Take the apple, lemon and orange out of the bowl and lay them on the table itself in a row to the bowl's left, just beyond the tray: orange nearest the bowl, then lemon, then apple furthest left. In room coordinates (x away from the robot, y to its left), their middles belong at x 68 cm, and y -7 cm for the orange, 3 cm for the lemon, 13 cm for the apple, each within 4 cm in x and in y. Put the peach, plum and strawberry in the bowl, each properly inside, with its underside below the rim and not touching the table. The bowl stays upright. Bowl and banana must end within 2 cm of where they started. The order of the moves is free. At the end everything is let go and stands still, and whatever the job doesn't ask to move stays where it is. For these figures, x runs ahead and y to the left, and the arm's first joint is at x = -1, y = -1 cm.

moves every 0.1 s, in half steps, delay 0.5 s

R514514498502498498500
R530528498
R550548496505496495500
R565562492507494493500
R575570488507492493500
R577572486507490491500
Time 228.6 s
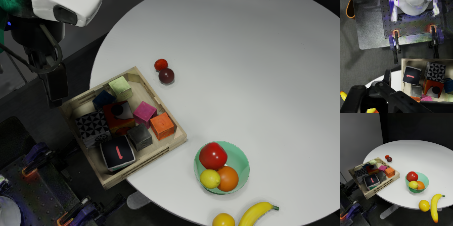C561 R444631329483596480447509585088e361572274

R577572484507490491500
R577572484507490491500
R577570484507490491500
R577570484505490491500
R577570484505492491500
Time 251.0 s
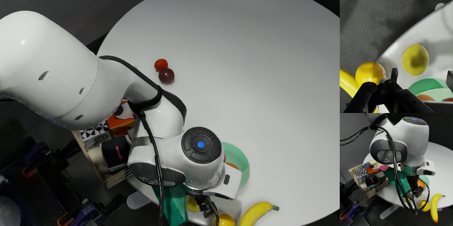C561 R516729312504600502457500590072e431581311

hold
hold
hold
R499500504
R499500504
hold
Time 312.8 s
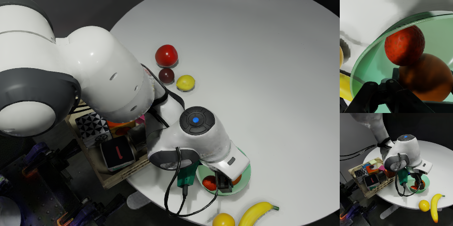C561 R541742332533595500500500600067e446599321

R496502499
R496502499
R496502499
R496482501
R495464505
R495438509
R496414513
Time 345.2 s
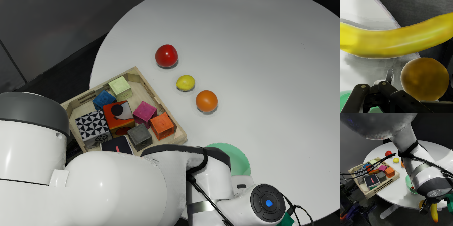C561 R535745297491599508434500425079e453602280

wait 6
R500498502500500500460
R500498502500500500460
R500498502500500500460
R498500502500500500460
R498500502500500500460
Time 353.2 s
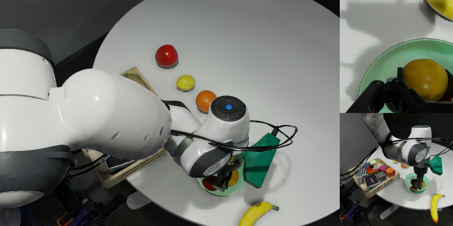C561 R540738327514599492452500412057e450597299

R510502499495500495510
R508502499497500494510
R506502499
R504502498
hold
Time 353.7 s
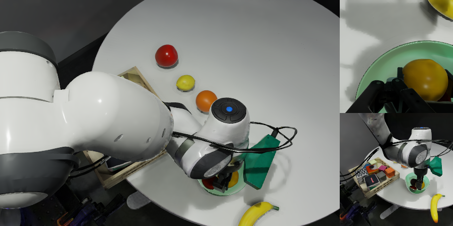C561 R540739327515599492453500412057e451598299

hold
hold
hold
hold
hold
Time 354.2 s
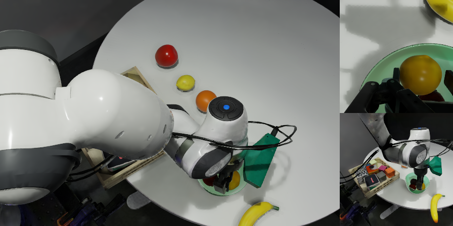C561 R541740327517598490453500412067e451598300

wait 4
R496482502502502504500
R493464505503504506500
R487438506505504511521
R479416507508506515521
R474400505510506519517
R470394506511504521507
R467396506511504521500
R463400509511502523500
R463404511511502523500
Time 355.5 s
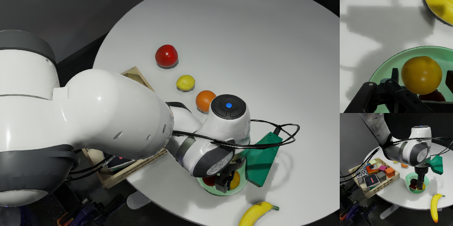C561 R542735328515598492451501413081e450596299

R463406511511502521500
R465412512510500519500
R465416512510500519500
R465426512510500519500
R467432512512500517500
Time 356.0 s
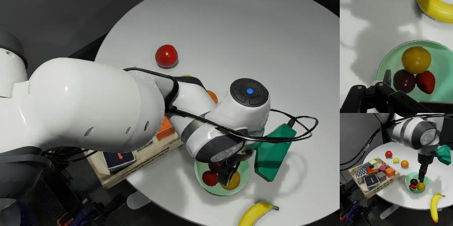C561 R540718329506600497446500416088e444589295

R471442512512498515500
R471450512510498515500
R473464509508496513500
R475474511507496509500
R477482511507496509500
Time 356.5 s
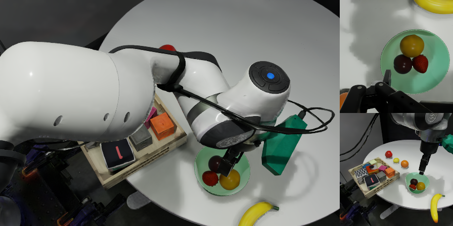C561 R538705330499600500444499417088e439584294

R477486511507496507500
R477486511507496507500
R477486511507496507500
R481486506507496505500
R486488502
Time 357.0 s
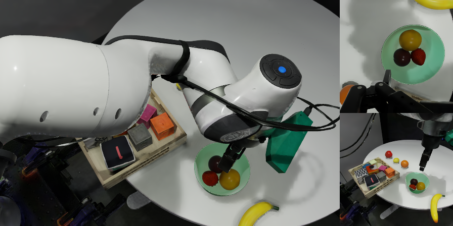C561 R537700330496600501443499418088e437583294

R492494499
R494500499
R494504501
R494506501
R496504501
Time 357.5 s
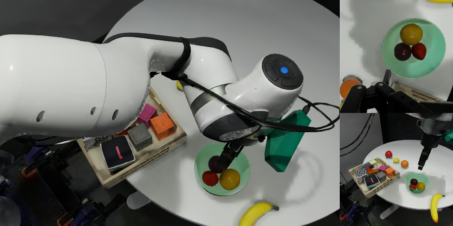C561 R535698332493600505444500417088e437583293

hold
hold
hold
hold
hold
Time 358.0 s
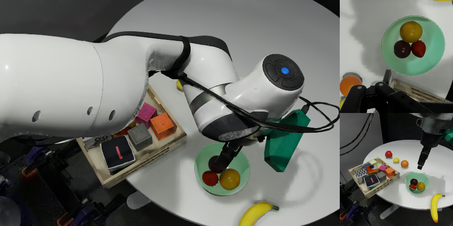C561 R534698332492600505445500417088e436582293

hold
hold
hold
hold
hold
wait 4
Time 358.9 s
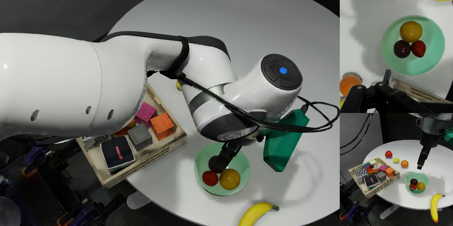C561 R534698332493600505445500417088e436582293

hold
hold
hold
hold
hold
